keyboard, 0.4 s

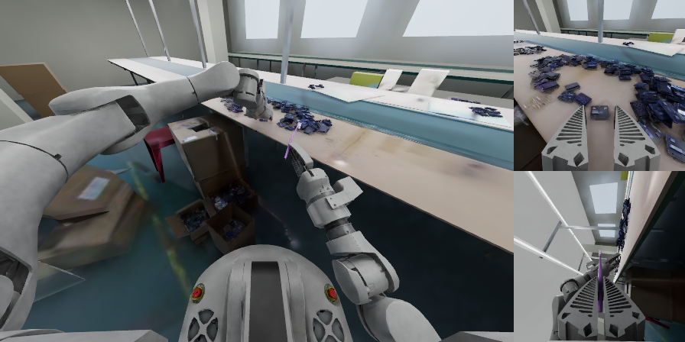R 110 254 393, -27 -22 94, 4 97 24, 10. L 32 296 741, 19 58 80, 97 -1 -22, 67. Base. Camera 315, 0 66 75, 100 1 0

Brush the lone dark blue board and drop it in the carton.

R> x10 L> r2
